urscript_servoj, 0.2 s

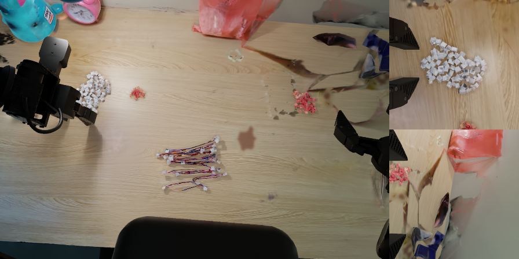R joints 27 -10 -35 -154 -4 69 44, 371 -349 137, 78 21 -60, 24 -97 -2, 108. L joints 66 110 43 -118 142 43 50, 322 280 31, -1 0 -100, -15 -99 0, 47. Camera 150 13 868, 19 -2 -98, 7 -100 3
servoj([0.4779, -0.1675, -0.6101, -2.6911, -0.0772, 1.2001, 0.7594]) # right
rq_move(0) # right
servoj([1.1441, 1.9198, 0.7552, -2.0509, 2.4863, 0.7418, 0.8776]) # left
rq_move(144) # left

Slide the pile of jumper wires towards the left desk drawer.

servoj([1.1100, 1.9224, 0.7722, -2.0990, 2.5310, 0.7497, 0.9179]) # left
rq_move(51) # left
